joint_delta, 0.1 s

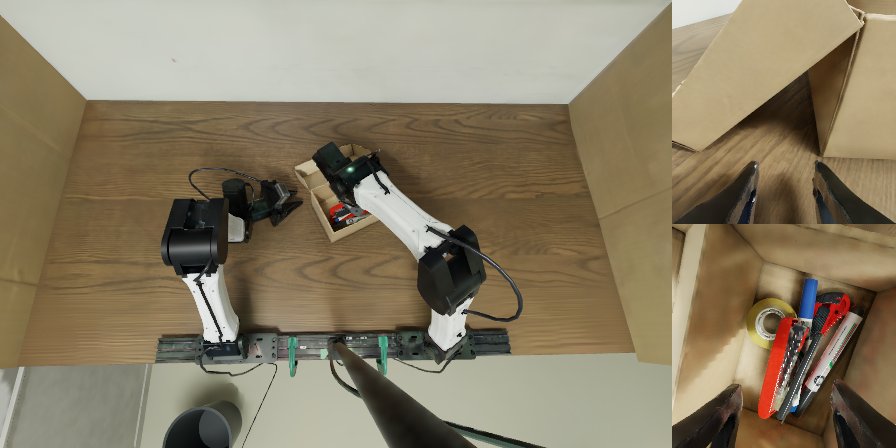R joints 36 115 96 -60 18 82, 377 -49 120, 31 -15 -94, -72 -68 -13, 49. L joints 1 126 46 46 61 30, 408 115 29, 42 -86 -29, -90 -44 2, 29. Camera 38 33 903, 32 -4 -95, -1 -100 3

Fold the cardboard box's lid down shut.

R487417424561534330501 L500500500500500500501
